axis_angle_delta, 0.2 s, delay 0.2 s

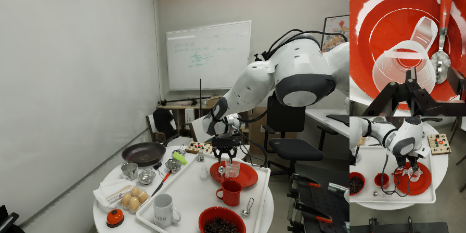R 523 -151 78, -9 -3 -100, 96 25 -9, 50. Camera 315 732 595, 50 -83 -26, -86 -51 -5

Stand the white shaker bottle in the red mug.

position: -0.9 0.7 6.3; rotation: 0.17 0.98 0.12 2.7; gripper: 5.1
